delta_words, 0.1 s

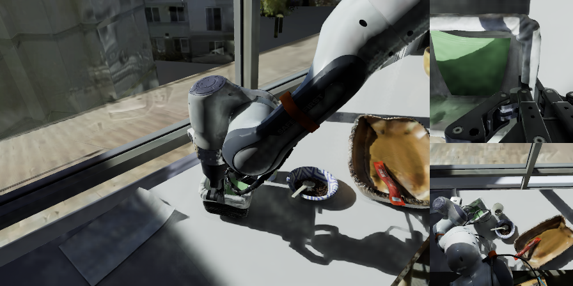R -15 549 546, 2 99 14, -30 15 -94, 9. Camera 649, -3 56 83, 100 6 0

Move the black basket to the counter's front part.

R right 8 up 36 near 6 tipnear 1 tipright 1 close 9
